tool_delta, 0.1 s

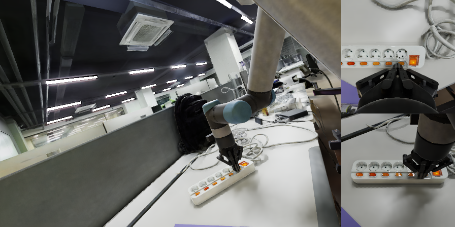R 160 351 570, 0 100 -1, 98 0 22, 1. Camera 407, -2 5 100, 92 38 0

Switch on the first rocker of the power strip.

R500500501500500500499
